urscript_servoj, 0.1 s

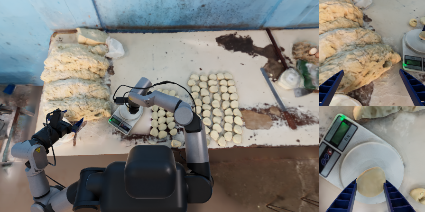R joints -107 -22 89 -61 66 -64 58, 421 109 71, 1 29 -96, 100 0 1, 46. L joints 19 51 55 -124 -89 -77 -65, 338 409 186, 74 -31 -60, -39 -92 -1, 102. Camera 67 -46 1144, 33 -2 -95, -1 -100 2
servoj([-1.8675, -0.3814, 1.5566, -1.0580, 1.1547, -1.1140, 1.0101]) # right
rq_move(141) # right
servoj([0.3358, 0.8860, 0.9658, -2.1656, -1.5465, -1.3525, -1.1306]) # left
rq_move(0) # left

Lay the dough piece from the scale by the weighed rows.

servoj([-1.8651, -0.3935, 1.5541, -1.0684, 1.1541, -1.1167, 1.0065]) # right
rq_move(148) # right
